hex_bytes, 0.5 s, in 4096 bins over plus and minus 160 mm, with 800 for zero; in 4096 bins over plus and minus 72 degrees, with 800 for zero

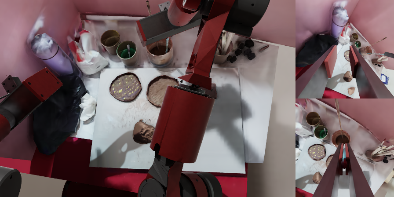R -2 533 352, -14 92 37, 94 0 35, 3. L -272 463 186, 0 75 66, 81 -39 44, 23. Camera 731, -10 95 31, 99 10 0

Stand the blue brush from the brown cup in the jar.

7B67FE962800800800FFF800800800800800800C1B
